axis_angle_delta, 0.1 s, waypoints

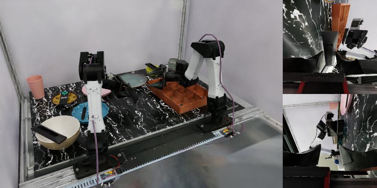R 345 -110 148, 49 87 -3, -4 -1 -100, 66. L 369 14 90, 12 -88 -46, -3 -47 88, 44. Camera -633 421 705, 78 -37 -51, -44 -90 0

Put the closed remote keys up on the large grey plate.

right position: 0.4 3.1 1.0; rotation: 0.08 -0.18 -0.98 9.7; gripper: 6.7
left position: 0.4 -0.6 3.8; rotation: -0.98 -0.13 0.12 11.0; gripper: 2.8
